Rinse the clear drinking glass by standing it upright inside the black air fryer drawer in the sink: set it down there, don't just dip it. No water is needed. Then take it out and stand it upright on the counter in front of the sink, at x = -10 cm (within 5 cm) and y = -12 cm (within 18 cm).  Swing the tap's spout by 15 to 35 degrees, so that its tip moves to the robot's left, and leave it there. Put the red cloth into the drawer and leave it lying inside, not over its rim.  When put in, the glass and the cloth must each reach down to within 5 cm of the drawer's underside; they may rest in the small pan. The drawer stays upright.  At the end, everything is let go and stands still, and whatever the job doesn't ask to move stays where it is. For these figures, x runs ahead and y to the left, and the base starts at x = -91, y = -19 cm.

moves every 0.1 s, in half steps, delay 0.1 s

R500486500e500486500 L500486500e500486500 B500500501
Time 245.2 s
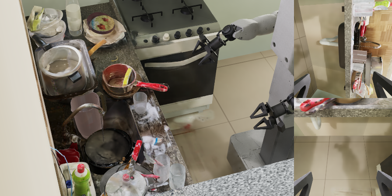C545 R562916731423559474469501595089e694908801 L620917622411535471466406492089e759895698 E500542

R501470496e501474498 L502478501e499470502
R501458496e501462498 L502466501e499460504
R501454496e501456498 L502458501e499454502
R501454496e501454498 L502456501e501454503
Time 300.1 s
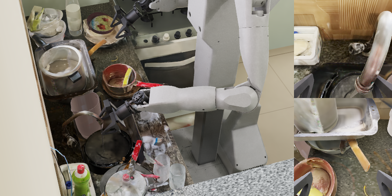C545 R457876735424559473468501595089e588867807 L450899601417549472468501595080e604858604 E500560

L606484549
L614482537
L608480524
L581484517e573478495
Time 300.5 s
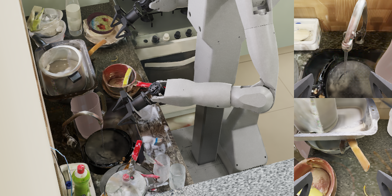C545 R457876735424559473468501595089e588867807 L470896611418550473469500595080e619856603 E500560

L557488513e552486501
L530496506
L512500502
hold
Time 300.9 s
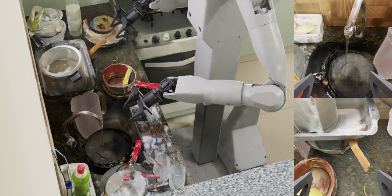C545 R457876735424559473468501595089e588867807 L477894613418550473469500595080e627853602 E500560

L501496496
L499496496
L499498496
L501498496
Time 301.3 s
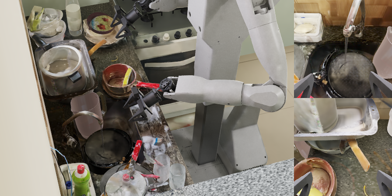C545 R457876735424559473468501595089e588867807 L477894613418550473469499595080e627853602 E500560

hold
hold
hold
hold
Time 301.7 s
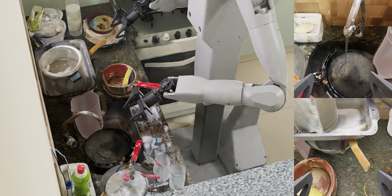C545 R457876735424559473468501595089e588867807 L477894613418550473469500595080e627853602 E500560

hold
hold
hold
hold
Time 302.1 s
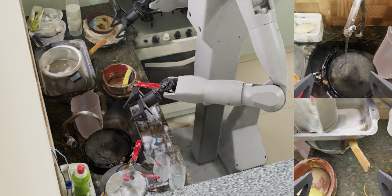C545 R457876735424559473468501595089e588867807 L477894613418550473469500595080e627853602 E500560

done
